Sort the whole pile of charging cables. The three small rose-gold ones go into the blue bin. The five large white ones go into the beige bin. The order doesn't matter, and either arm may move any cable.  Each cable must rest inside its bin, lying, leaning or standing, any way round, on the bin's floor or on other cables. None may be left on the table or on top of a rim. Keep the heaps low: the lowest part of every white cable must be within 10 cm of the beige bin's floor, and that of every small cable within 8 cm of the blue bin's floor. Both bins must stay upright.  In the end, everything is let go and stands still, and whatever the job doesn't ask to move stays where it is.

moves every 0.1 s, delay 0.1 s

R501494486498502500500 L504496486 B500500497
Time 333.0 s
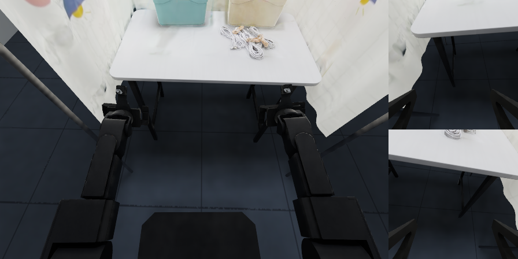C560 R572631351509554584598483500099e579607232 L438631348492553585599512502099e432608229

R501489473496504500500 L507493472
R498488475 L507494472
R498487475499503500500 L509492473
R500484471497505501500 L511488471
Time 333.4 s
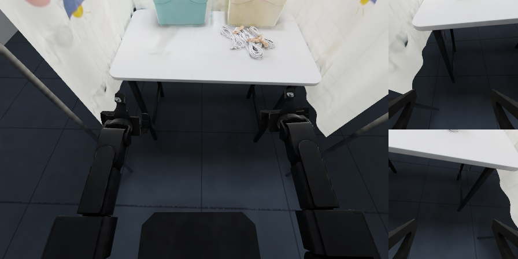C560 R573629342513558580598482497099e579608226 L439631339491554584599512502099e433609221

R499481467498504501500 L514486467
R499483465497504501500 L515491463
R501482466497505501500 L515489465
R500480468498505501500 L514487466
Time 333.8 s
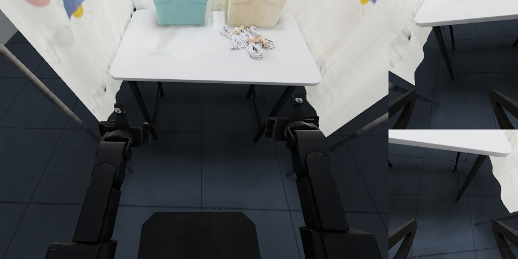C560 R574625329518564575598483492099e577608217 L443627326491553584599513502099e435608209

R500481467498505501500 L513487466
R500481466498505501500 L514488465
R500482466498504501500 L514488466
R500482467498504502500 L514488465
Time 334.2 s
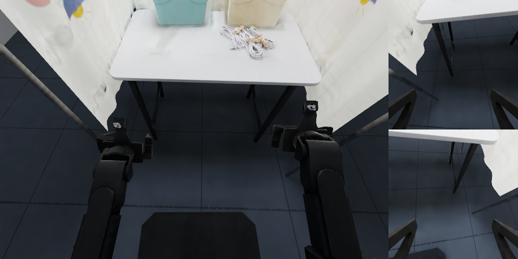C560 R575619316522568570598483486099e575607208 L448624313491553584599513502099e437606196

R502482466497505502500 L513487465
R502482467498506501500 L513488466
R501481467498506501500 L513488466
R500483465497505503500 L513488465
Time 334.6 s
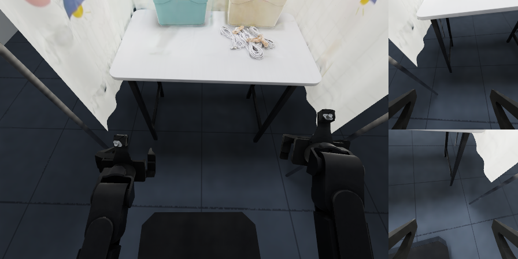C560 R577614303526572564597484479099e574606198 L452620299491553584599513502099e441601183

R502482466498505502500 L512488465
R502482466498505502500 L513488466
R500483466498505502500 L512488466e502479469
R501483469498505502500 L511489468e499479472
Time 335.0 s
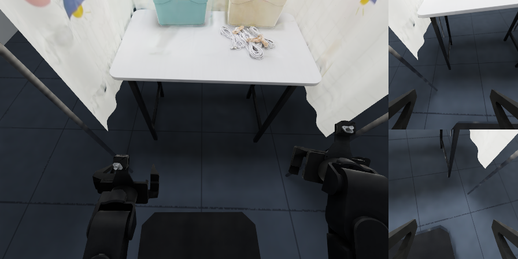C560 R578609290527576559595486474099e571603190 L457617285491553584599513502099e443595170

R501488479499504501500 L509492479
R500492492 L505493484
R499497497 L505492485
R500499497 L506494483
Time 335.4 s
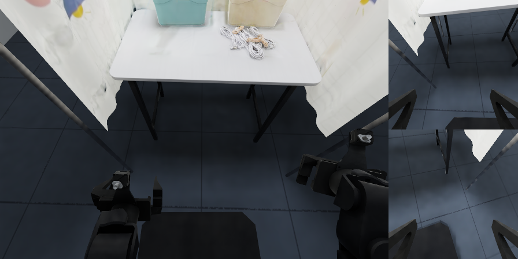C560 R578605283529577556594487470099e570601185 L460615277492553584599512502099e444589162

R500499497 L505495486e495489490
R500499497 L503494490e494492493
R500498498 L505495491
L502496491
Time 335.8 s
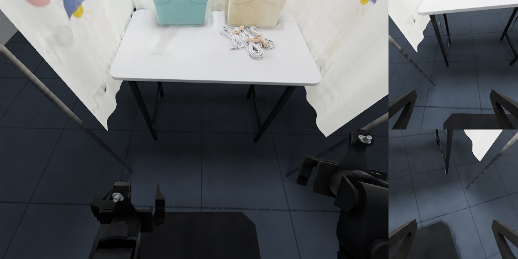C560 R578605283529578556594487470099e570601184 L462613272492553584599511503099e444585158

L502496492
L502495493
L502496493
L502497495e495496498
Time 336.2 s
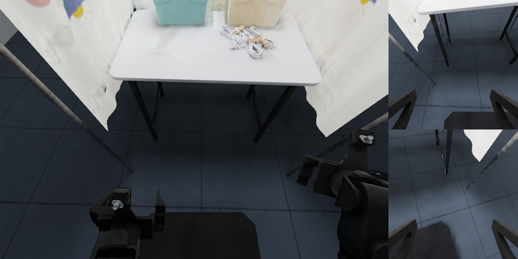C560 R578605283529577556594487470099e570601184 L463613269492553584599512502099e443582156

L501497498e494499500
L501497500
L499497500
L499497500
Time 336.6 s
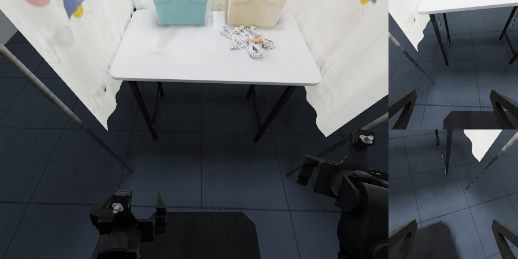C560 R578605283529577556594487470099e569601184 L463613268492553584599511503099e443582155

L499497500
hold
hold
hold
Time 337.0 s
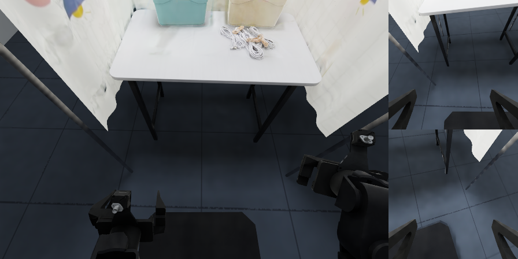C560 R578605283529577556594487470099e569601184 L463612268492553584599512502099e442582155

B505500502
B510499503
B515499504
B519499503
B520498504
B521498504
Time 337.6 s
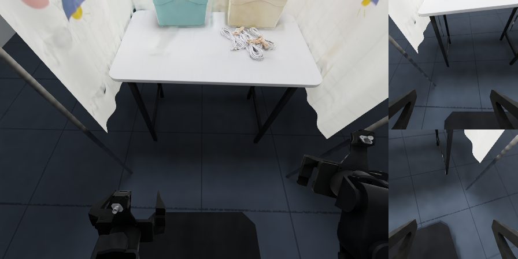C559 R582604285530577556594487468099e572600187 L467611273493553585599512501099e444580160

B520498504
B520498504
B520498504
B520497504
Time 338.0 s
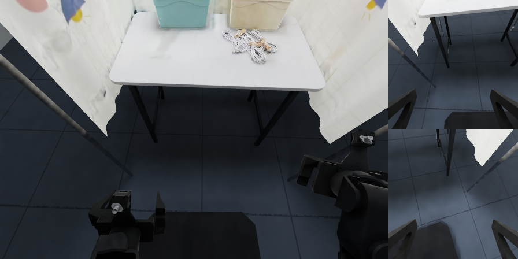C559 R579604283530577556594487469099e569600185 L463611270492553585599512501099e441580157

B521497504
B521497505
B521497505
B521498504
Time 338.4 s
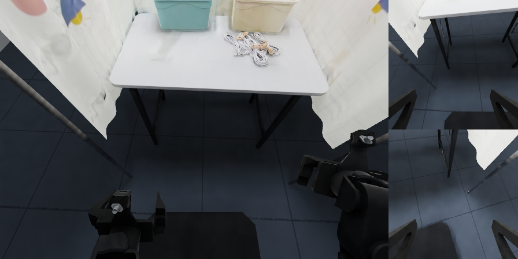C560 R580603287529577556594487469099e571599188 L465610274492553585599512501099e443579160

B520498504
B520498504
B520498504
B520497504
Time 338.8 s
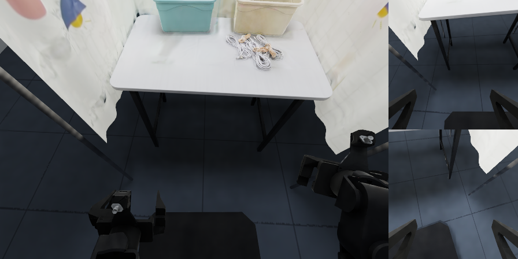C559 R582597285530577556594487468099e572593186 L467604272493553585599512501099e445574159

B520497505
B520497505
B521497504
B521498504
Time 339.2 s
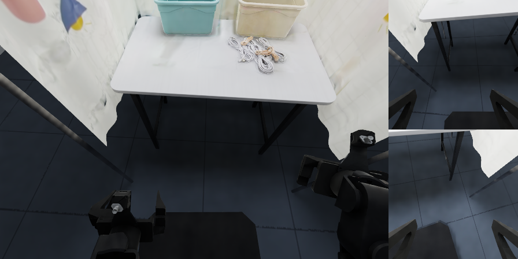C559 R581604287529577556594487470099e572600189 L466611273492553584599512502099e445581160

B521498504
B521498504
B520498504
B520497505
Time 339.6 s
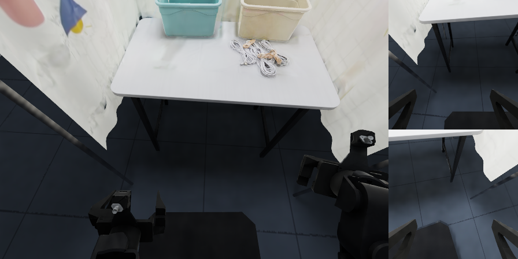C561 R579604285529577556594487469099e570600186 L464611271492553585599512502099e443581158

B520497504
B520497504
B520497504
B520498505
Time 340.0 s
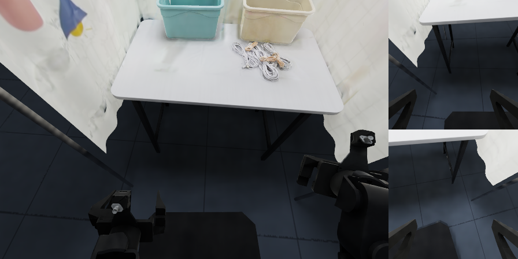C560 R580604282530577556594487468099e570600184 L464611270493553585599512501099e442581157

B520498505
B520498505
B520498504
B521498504
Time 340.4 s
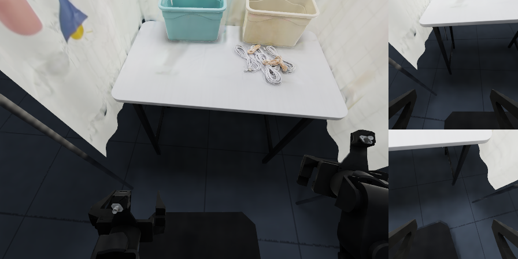C560 R579602280530577556594487469099e570598182 L464609267492553585599512501099e442579154

B521498504
B521497504
B520497504
B520498504
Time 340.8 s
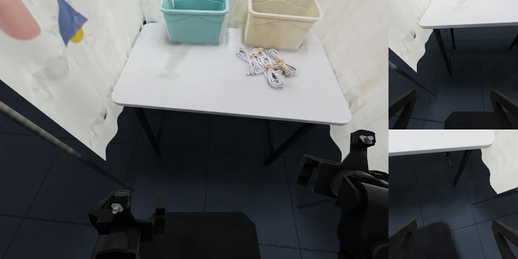C560 R582605284529577556594487469099e572601186 L466612271492553585599512502099e445581158

B520498504
B520498504
B520498504
B520498504
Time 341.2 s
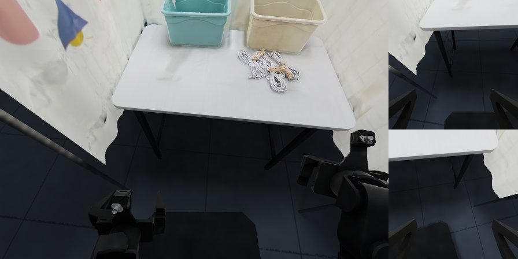C559 R578603283530577556594487468099e568599185 L463610270493553585599512501099e440579157

B521498505
B521498505
B521498505
B521498504
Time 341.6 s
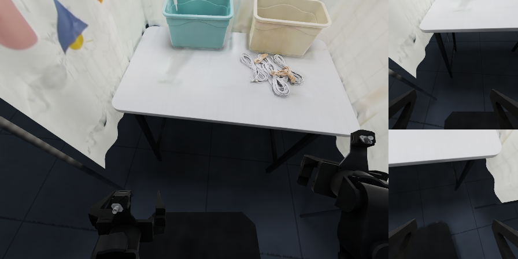C560 R583605277530577556594487468099e573601179 L467612265493553585599512501099e445581152

B520498504
B520498504
B520498504
B520499504
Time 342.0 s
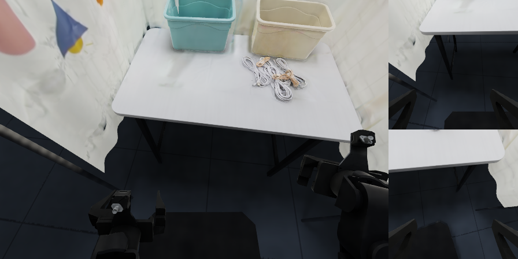C560 R580607282529577556594487469099e571603183 L464614268492553585599512502099e443584155

B520499504
B520499504
B520499504
B521499505
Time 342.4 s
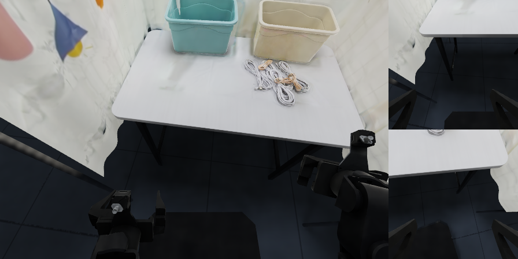C560 R581606284530577556594487468099e571602185 L466613271493553585599512501099e443582158

B521499505
B521499505
B521499504
B520500504
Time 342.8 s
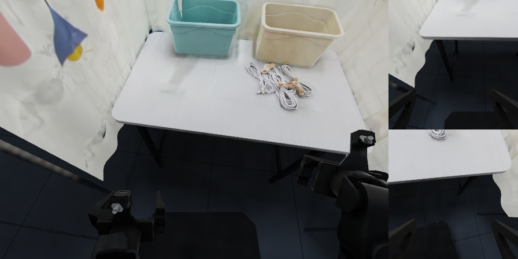C560 R579604283530577556594487468099e569600185 L464611271493553585599512501099e441581158

B520500504
B520500504
B520500504
B521499504
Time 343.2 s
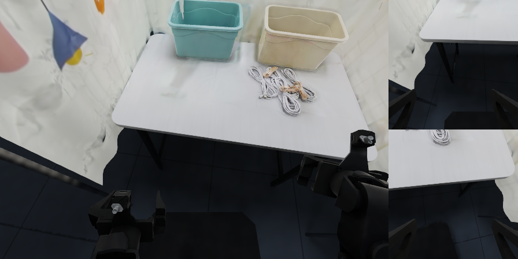C560 R582604282530577556594487468099e571600184 L466611270493553585599512501099e443580157

B521499504
B521499504
B521499505
B520500505
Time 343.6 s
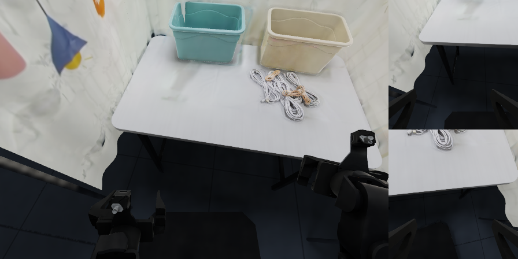C560 R583606283530577556594487468099e572603184 L467613270493553585599512501099e445583157

B520500505
B520500504
B520499504
B521499504
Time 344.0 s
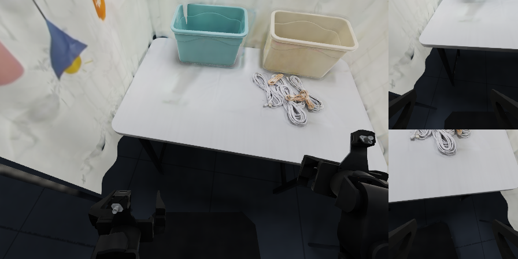C560 R578605284529577556594487470099e570601185 L462612269491553584599512503099e442582155

B521499504
B521499504
B521500504
B521500504
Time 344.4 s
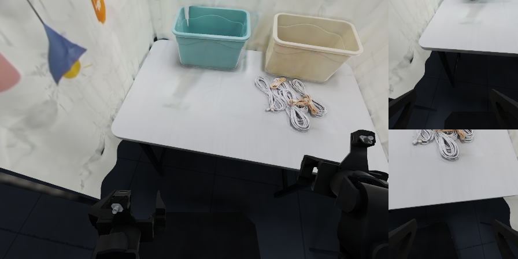C560 R580605283529577556594487469099e571601185 L464612270492553585599512502099e443582156

B520500504
B520500504
B520499504
B520499505
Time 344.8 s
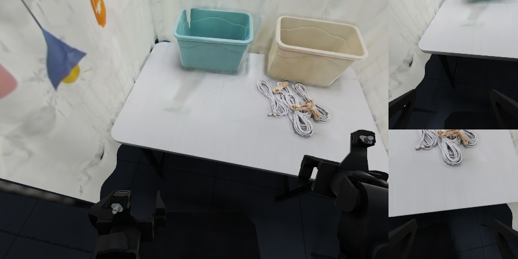C559 R580602286529577556594487469099e572598188 L465609272492553584599512502099e444579159

B521499505
B521499505
B521500504
B521500504
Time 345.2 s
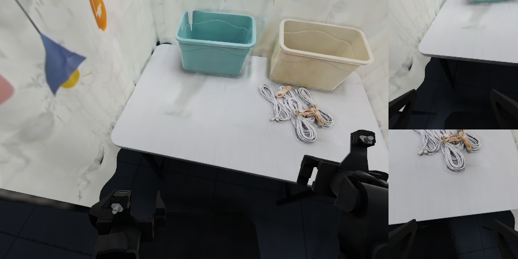C560 R580605280530577556594487469099e570601181 L464612267492553585599512501099e442582153

B520500504
B520499504
B520499504
B520499504
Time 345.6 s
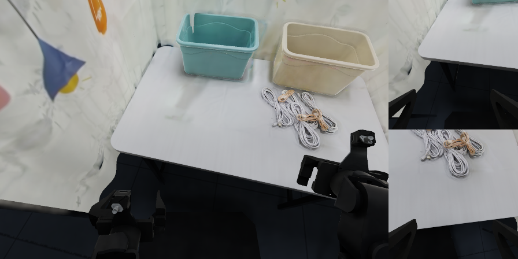C559 R581604284530577556594487468099e571600185 L466611272493553585599512500099e443580159

B521499504
B521500504
B521500505
B521500505
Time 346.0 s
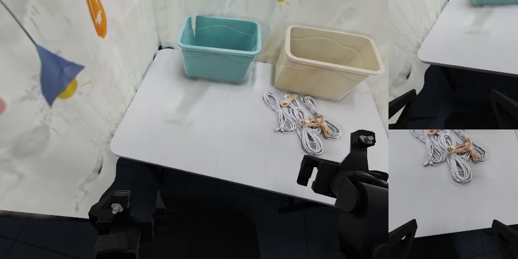C560 R580604284530577556594487468099e570600185 L465611271493553585599512501099e442581158

B521499504
B520499504
B520499504
B520499504
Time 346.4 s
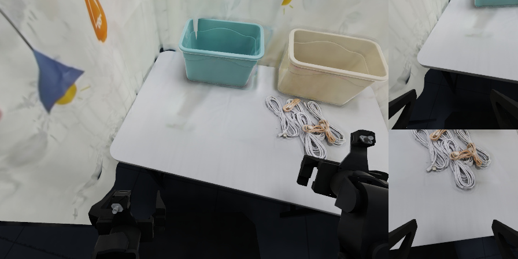C560 R583604284530577556594487469099e573600185 L468610270492553585599512501099e446580157

B520500504
B521500504
B521500504
B521499505
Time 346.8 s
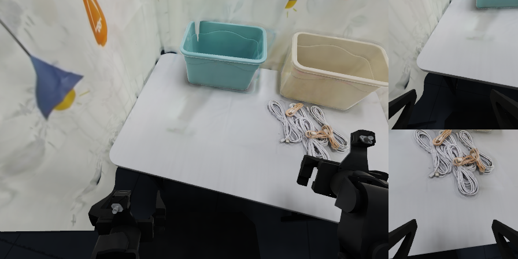C560 R581604284530577556594487468099e571600186 L466611272493553585599512501099e443580159

B521499505
B521499505
B520499504
B520500504
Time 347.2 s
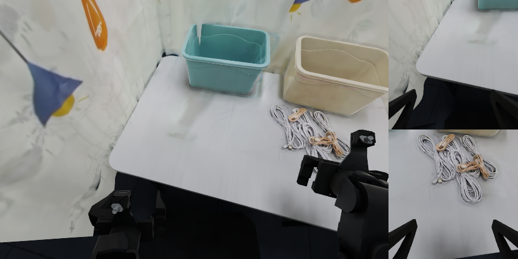C560 R581603285530577556594487468099e571599186 L466610272493553585599512501099e443579159

B520500504
B521500504
B521499504
B521499504
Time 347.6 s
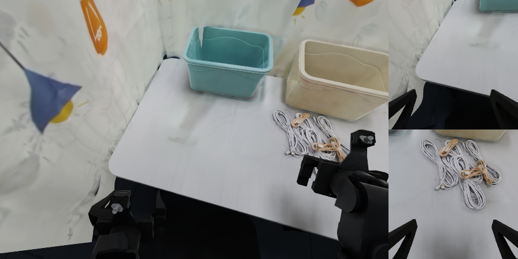C560 R581605283529577556594487469099e572601185 L466612270492553584599512502099e444581156

B521499504
B521499504
B520499505
B520499505
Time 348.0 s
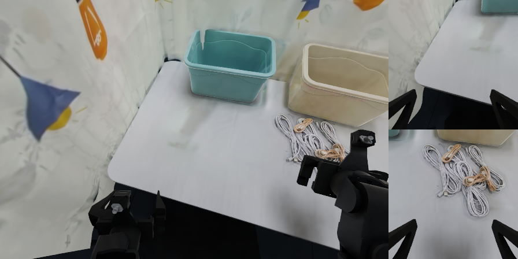C560 R576603286529577556594487469099e567599187 L461609272492553585599512502099e439579159

B520500504
B520500504
B521500504
B521499504
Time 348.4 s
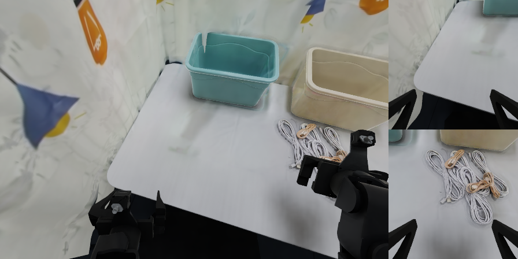C560 R580604286529577556594487469099e571600187 L465611272492553585599512502099e443580159

B521499504
B521499504
B521499504
B521499505
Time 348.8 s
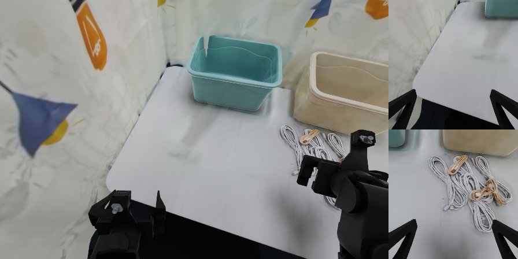C560 R583603283530577556594487469099e574599185 L468610270492553585599512501099e446579157

B521500505
B520500504
B520500504
B520499504
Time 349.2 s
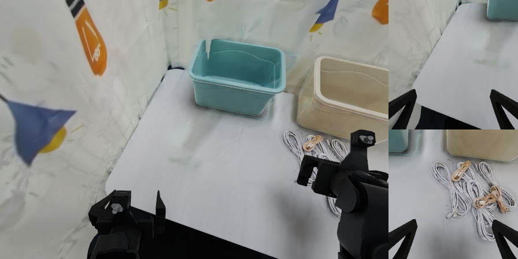C559 R581603283530577556594487468099e570599184 L465610270493553585599512501099e442580157

B515499503
B511500502
B506500501
hold
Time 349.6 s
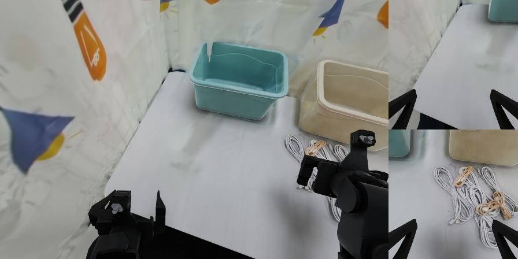C559 R579608285530577556594487468099e569605186 L464615272493553585599512501099e442585159

hold
hold
hold
R501501502498494501460
R502503503496488502460
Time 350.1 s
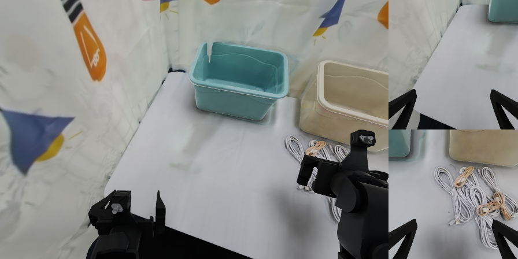C559 R578609285527578556595489470092e571604187 L464615272493553585599512501099e442585159

R512501505495484498460
R514501505494483497474
R514504504493483497489
R513506504493483498500
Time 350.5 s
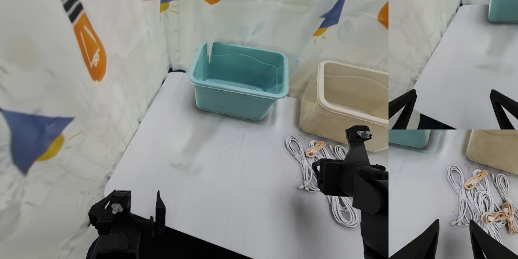C559 R578609286514582556599490490040e585601188 L464615272493553585599512501099e442585159

R514506505493484497500
R514506504493484497500e556469512
R513506505494483497500e557464515
R515506504493482495500
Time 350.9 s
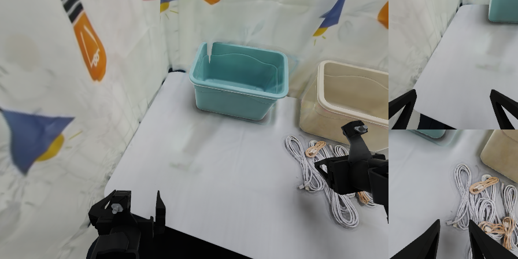C559 R580610288499586551598492516038e603593191 L464615272493553585599512501099e442585159

R510510501491482497500
R511509503492483497500
R514507506493483495500e543459526
R513505508494483495500e541458531
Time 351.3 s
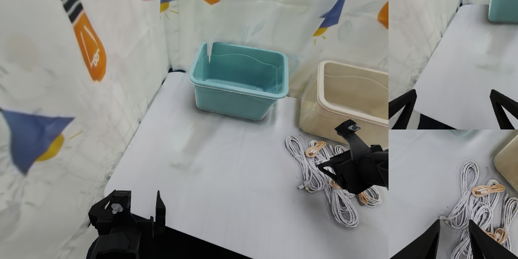C559 R583613289488590541589492545038e622579198 L464615272493553585599512501099e442585159

R513505506493482494500
R512506507494483496500
R511506507494483495500
R515505507494484493500e521468531
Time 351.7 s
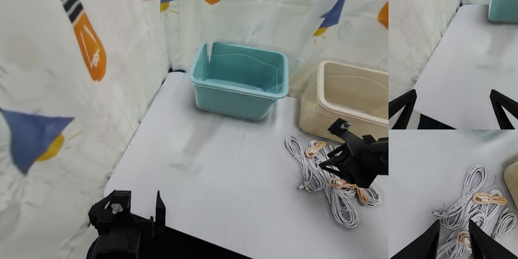C559 R585614291482594530573492568038e634566209 L464615272493553585599512501099e442585159

R513504508495484494500e518470531
R514505505494483493500
R513505507495484494500
R513504508496484495500
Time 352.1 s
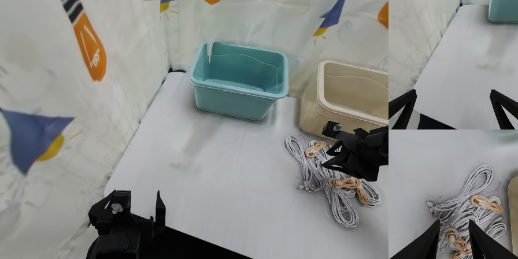C559 R587616293483597519551493586038e639558221 L464615272493553585599512501099e442585159

R514504508496484494500
R514504508496485493500
R514504508497485493500
R514504508497484493500e502491523
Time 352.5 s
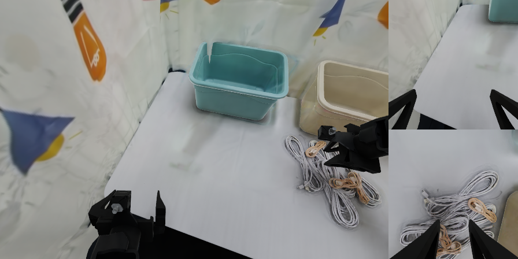C559 R590617295485598510526494596038e640556230 L464615272493553585599512501099e442585159

R513504508497485493500e501492523
R515503508498484492500
R514503507499484492500
R511504507499485493500
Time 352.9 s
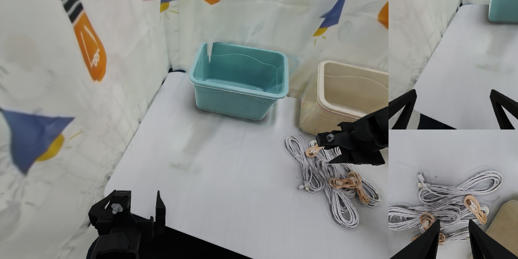C559 R594619297494600505500495600038e639556238 L464615272493553585599512501099e442585159

R506505507499485494500
R505505508499484494500e497499518
R505504508500484495500e497497517
R507502507500484494500
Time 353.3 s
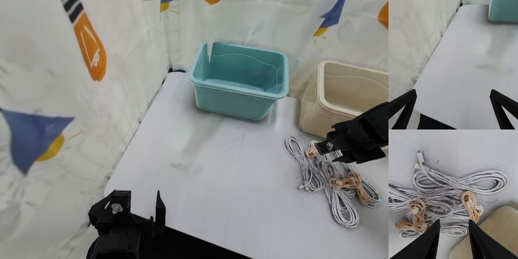C559 R597621299502600504474497597038e638557243 L464615272493553585599512501099e442585159

R506503505500485494500
R500504508501486497500
R500498507502489498500
R500495502502487496500
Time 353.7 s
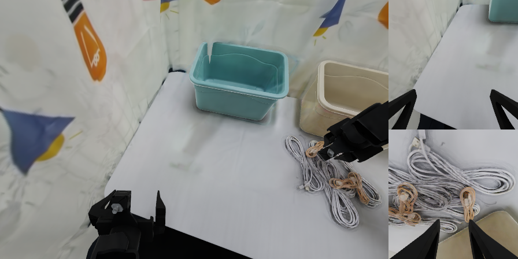C559 R599624302508600505455499589038e637557248 L464615272493553585599512501099e442585159

R508499502502486493500e507472511
R504496500501488496500e507468512
R508494499501494496500
R504497497
